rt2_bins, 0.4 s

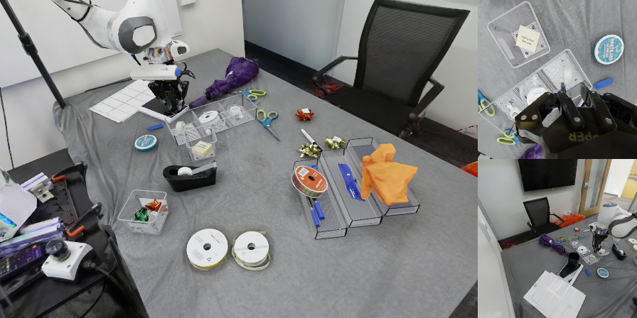R 547 82 130, 0 0 -100, -69 72 0, 33. Camera 271 -752 633, 39 63 -67, 81 -58 -7

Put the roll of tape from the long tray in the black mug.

0 130 128 102 128 129 129 134
